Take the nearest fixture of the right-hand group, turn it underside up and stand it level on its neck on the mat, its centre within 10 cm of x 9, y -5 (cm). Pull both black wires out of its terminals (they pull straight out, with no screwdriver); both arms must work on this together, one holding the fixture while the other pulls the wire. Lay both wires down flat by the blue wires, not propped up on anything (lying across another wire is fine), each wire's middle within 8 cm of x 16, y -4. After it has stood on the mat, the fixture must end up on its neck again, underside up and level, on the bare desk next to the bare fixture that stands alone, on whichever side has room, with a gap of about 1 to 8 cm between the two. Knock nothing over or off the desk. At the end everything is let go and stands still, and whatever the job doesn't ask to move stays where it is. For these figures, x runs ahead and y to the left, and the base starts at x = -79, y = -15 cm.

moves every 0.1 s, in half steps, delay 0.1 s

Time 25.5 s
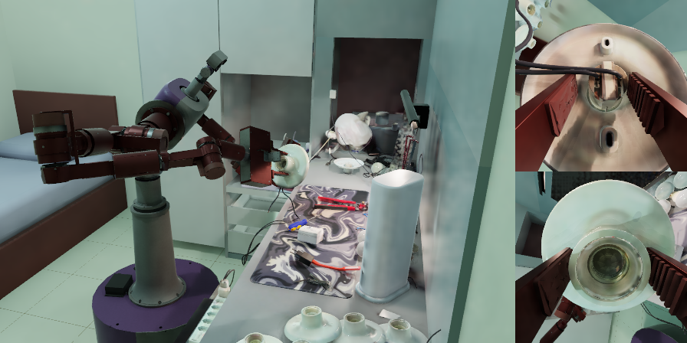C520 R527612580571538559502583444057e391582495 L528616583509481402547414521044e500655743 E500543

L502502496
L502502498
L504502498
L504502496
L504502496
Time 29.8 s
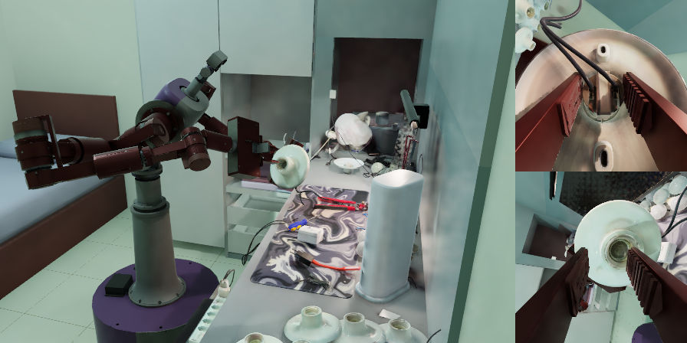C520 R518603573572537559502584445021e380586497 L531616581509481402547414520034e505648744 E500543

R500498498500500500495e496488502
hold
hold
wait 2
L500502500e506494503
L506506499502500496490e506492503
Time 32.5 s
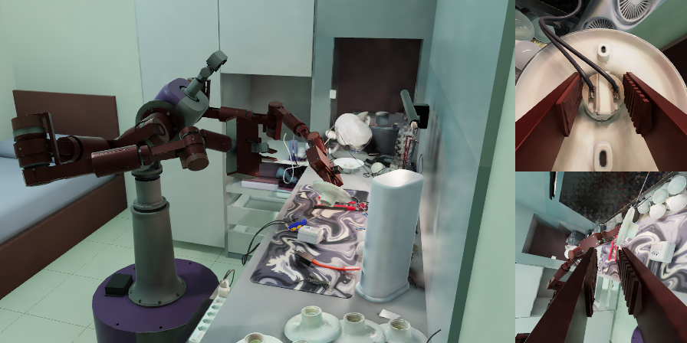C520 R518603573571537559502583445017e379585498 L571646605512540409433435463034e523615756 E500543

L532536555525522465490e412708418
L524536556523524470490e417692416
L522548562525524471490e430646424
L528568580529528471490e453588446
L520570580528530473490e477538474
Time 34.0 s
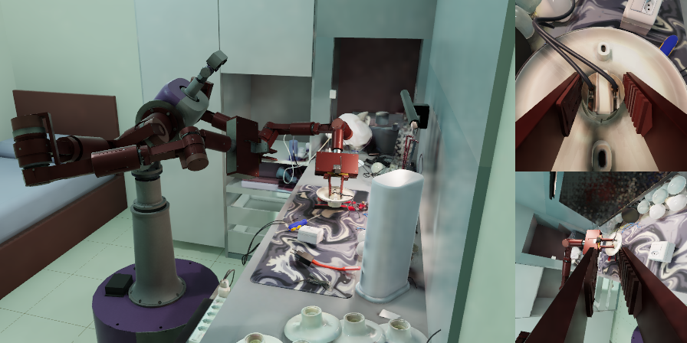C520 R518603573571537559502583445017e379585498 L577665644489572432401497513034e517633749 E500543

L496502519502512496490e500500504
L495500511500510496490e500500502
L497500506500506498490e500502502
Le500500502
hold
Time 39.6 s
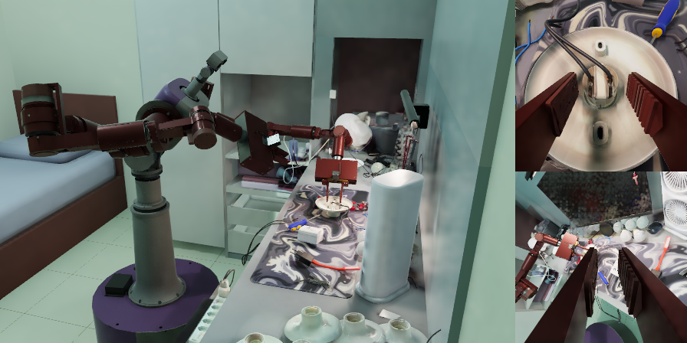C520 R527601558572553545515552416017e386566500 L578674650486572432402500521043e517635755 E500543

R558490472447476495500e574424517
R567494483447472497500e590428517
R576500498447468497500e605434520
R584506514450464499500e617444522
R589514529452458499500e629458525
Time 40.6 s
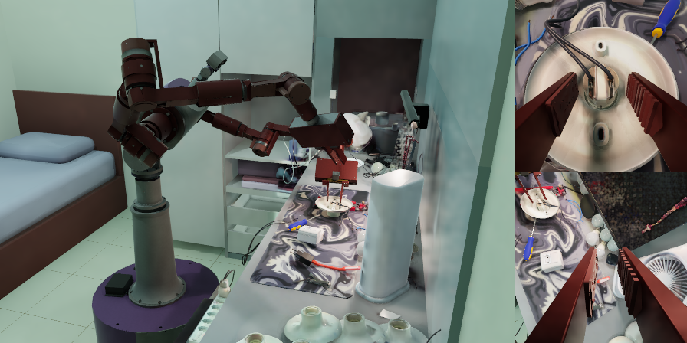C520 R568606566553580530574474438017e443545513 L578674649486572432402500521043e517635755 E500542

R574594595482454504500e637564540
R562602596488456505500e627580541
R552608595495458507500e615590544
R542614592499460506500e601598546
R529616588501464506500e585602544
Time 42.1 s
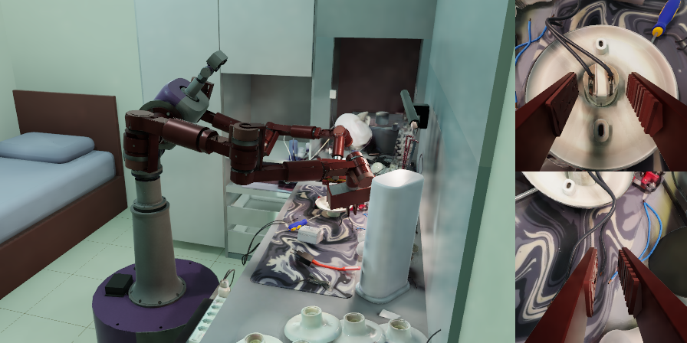C520 R588671616513584553598480509017e496600539 L578674650486572432402500520043e517635755 E500542

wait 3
R498510500 L502502496
R498520500502498500500 L501504490496500500500
R500522498 L501512488
R498524500 L499516488
R498522500 L497510486
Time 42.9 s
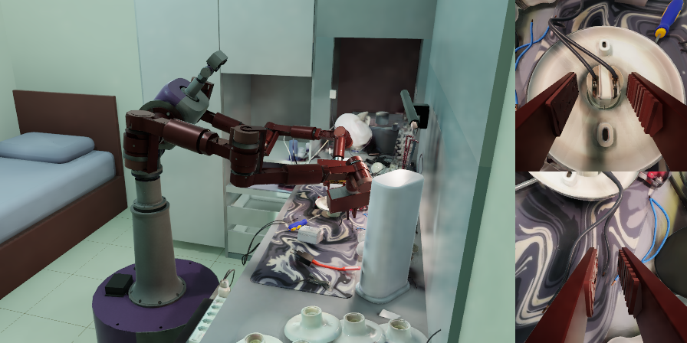C520 R587674616512583554597480510017e496602539 L579675649486571431402500520043e517635754 E500542

R498522500500502500500 L497502486
R498522500 L497500492500502500460
R498522500 L500500498500500500460
R490514499 L500500498500500500468
R480502498 L500500500500500500468e505492508
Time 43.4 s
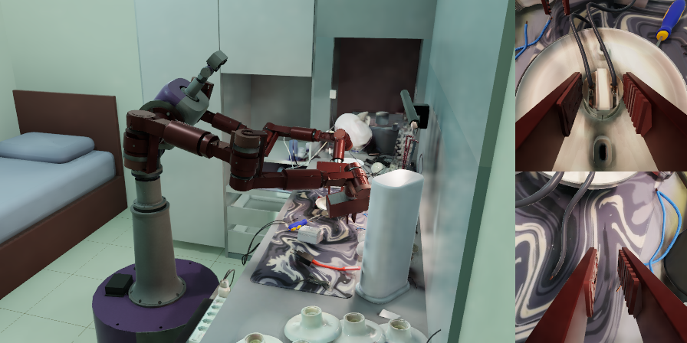C520 R587679617513583554597479509017e495604538 L578676647486570430402500520034e517635753 E500542

R476498496 L500500502500500500468e505492510
R476498498
R478498498
R478498498
R476498500
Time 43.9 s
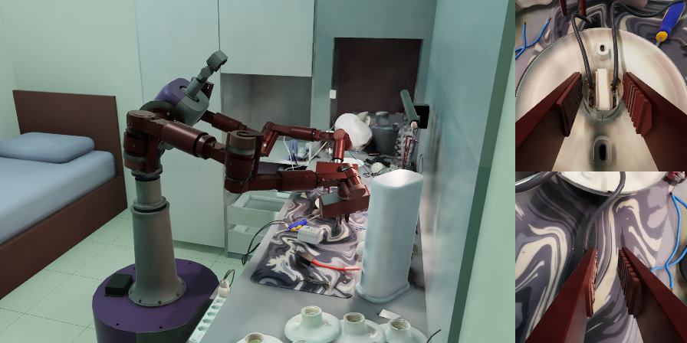C520 R580679617513583555597479509017e492603533 L578676646485570431402500521034e517634753 E500542

R476498502
R476498502
R476498504
R478498504
R478498504
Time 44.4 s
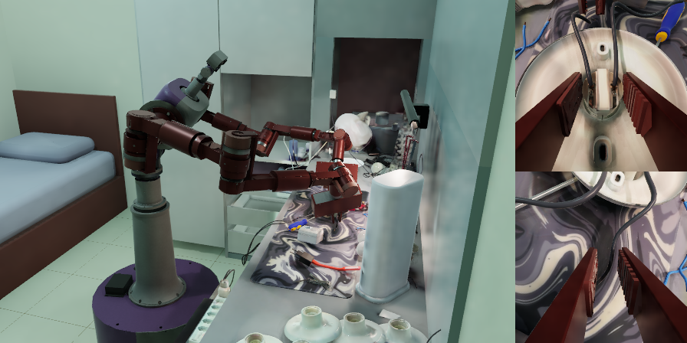C520 R574679619513583555597479509017e489602529 L578676646485570430402500520034e517634753 E500542

R477498506
R477498506 Le505490508
R479498508 Le505490508
R479498508
R479500510
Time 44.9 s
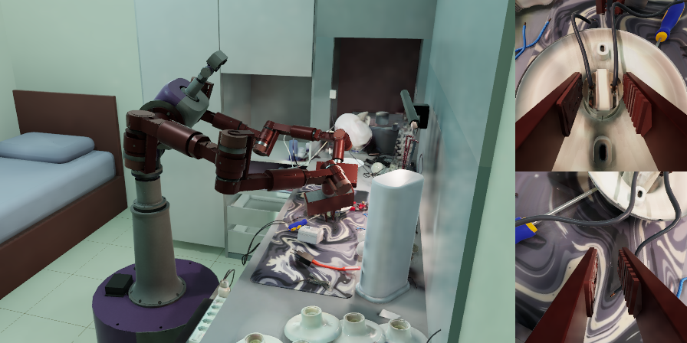C520 R568678621513583555597479509017e487601526 L578676646486570430402500520034e517633754 E500542

R479500510
R479500512
R479500512
R494492503
R508486495
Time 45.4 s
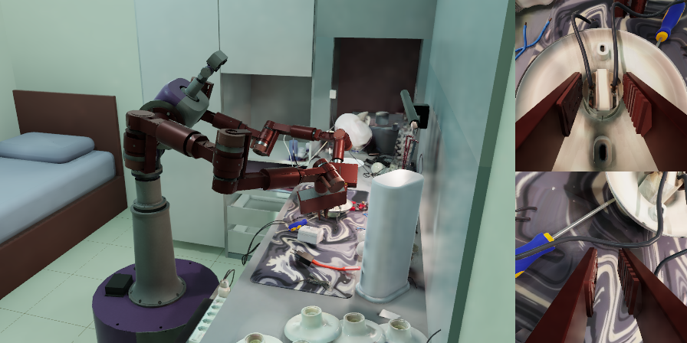C520 R563678623513583555597479509017e485600524 L578676646485570430402500520034e518633754 E500542

R510488495
R504488498
R500484498
R500486500
R500488500
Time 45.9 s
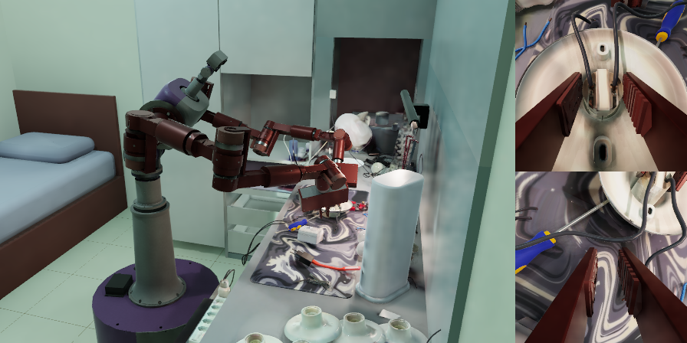C520 R565675622513583554597479509017e485598524 L578676646485570430402500520034e518633755 E500542

R500488500 Le505490506
R500488500 Le505490508
R500488500
R500490500
R500492500
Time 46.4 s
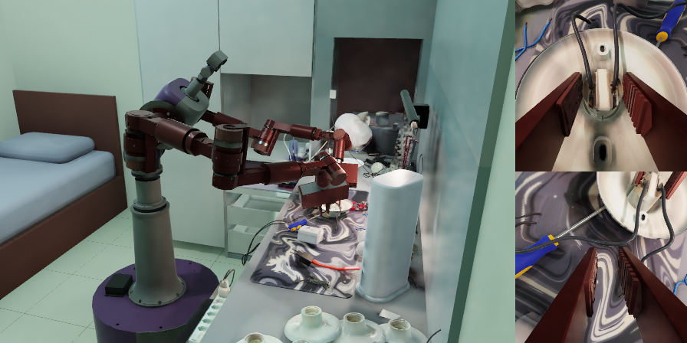C520 R565672622513583554597479509017e485597524 L578676646486570430402500520034e518632755 E500542

R500492500
R500492500
R500492500
R500494500
R500496500
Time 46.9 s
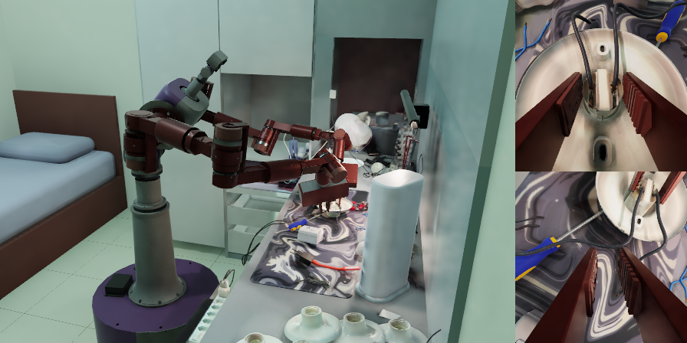C520 R565670622513583554597479509017e485596524 L578676646485570430402500520034e518632756 E500542

R500496500
R500496500
R502494500
R500494500
R500494500
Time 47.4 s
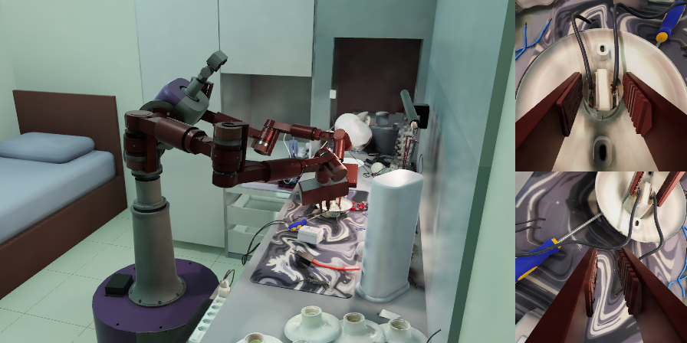C520 R565669622513583554597479509017e485595524 L578676646485570430402500520034e518632756 E500542

R500496500
R500496498
R500496498 Le505490506
R500496500 Le505490506
R500496502
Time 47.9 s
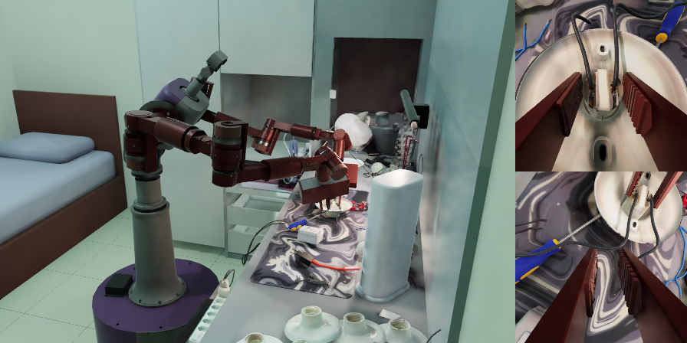C520 R565668622513583554597479509017e485595524 L578676646485570430402500520034e519631756 E500542

hold
hold
hold
hold
hold
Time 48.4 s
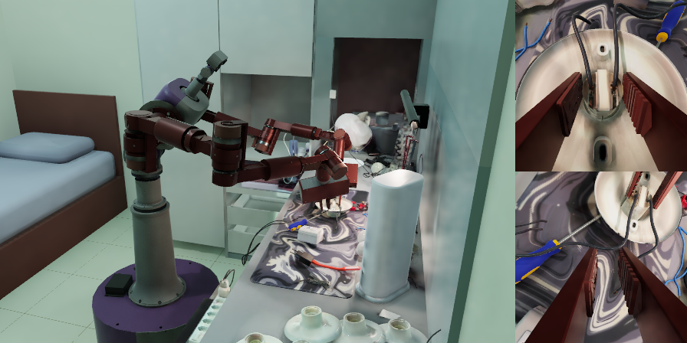C520 R565668622513583554597479509017e486595525 L578676646486570430402500520034e519631756 E500542

hold
R533496533505498491500e518510520
R592490596514494475500e548528562
R598490613515492472500e554532573
R545496562509496487500e528518541
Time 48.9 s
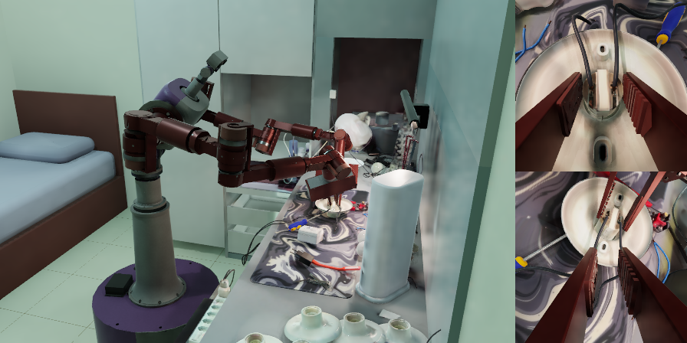C520 R578665636522577560593465510017e489598530 L578676645485570430402500521034e519631756 E500542

R508500517
hold
hold
hold
R502510500498498500500
R504520502
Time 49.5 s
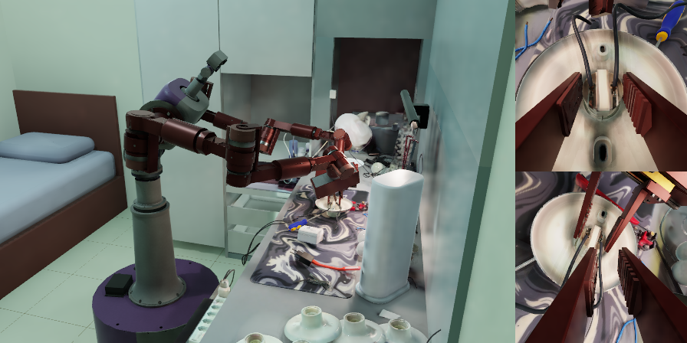C520 R580666638522576561593464510017e493600535 L578676647486570430402500520034e519631757 E500542

R505524506500496500500
R505524506
R506524503500496500500
R506524503
R502520504
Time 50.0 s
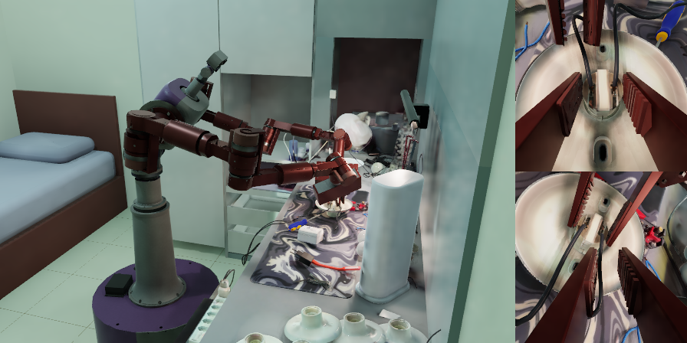C520 R581672639521576561592464513017e495603537 L578676647486570430402500520034e519631757 E500542

R500518502
R500514500
R498512500
R500506500500500500483
R500502500500500500483
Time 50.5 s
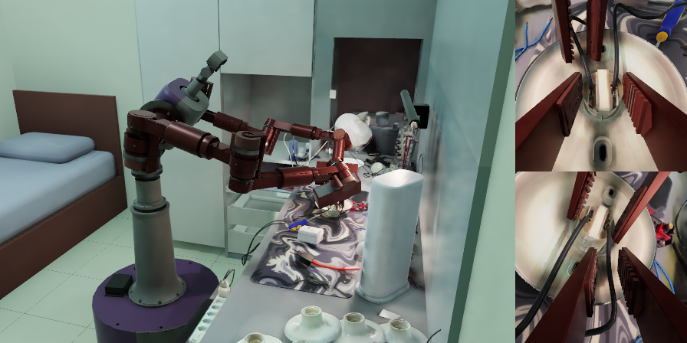C520 R581675640520576562593465514002e495605538 L578676647486570430402500520034e519631757 E500542

hold
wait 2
R500490500
R500482500
R500476500
R500474500
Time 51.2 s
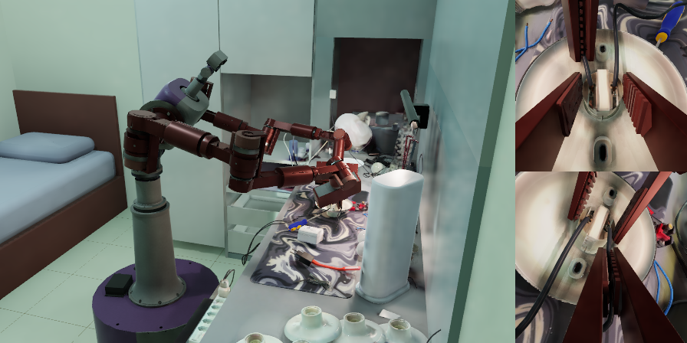C520 R581673640520577561592465514002e495604538 L578676647486570430402500520034e519631757 E500542

R500474498
R499476494
R499474492
R499476492
R499476494
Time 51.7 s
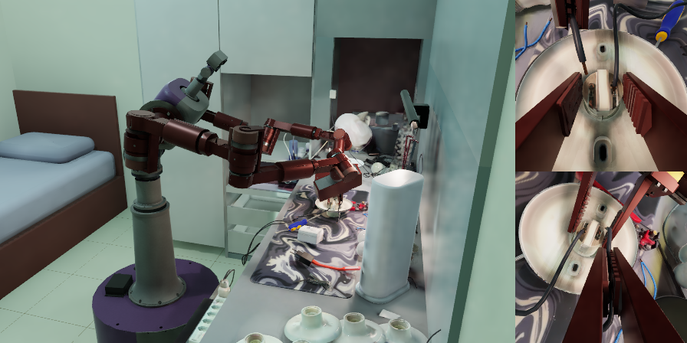C520 R581667639520576561592464514002e495601537 L578676647486570430402500520034e519631757 E500542

R499476494
R500484496
R500496498
hold
hold
